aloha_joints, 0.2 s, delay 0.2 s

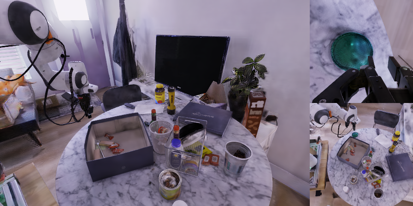R joints 36 44 7 -98 -5 144 44, 486 460 74, -2 4 -100, -1 100 4, 29. Camera 140 -434 571, 67 59 -45, 65 -76 -4
[0.629, 0.767, 0.122, -1.712, -0.094, 2.506, 0.771, 0.33]

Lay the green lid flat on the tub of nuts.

[0.664, 0.763, 0.088, -1.701, -0.120, 2.474, 0.820, 0.33]
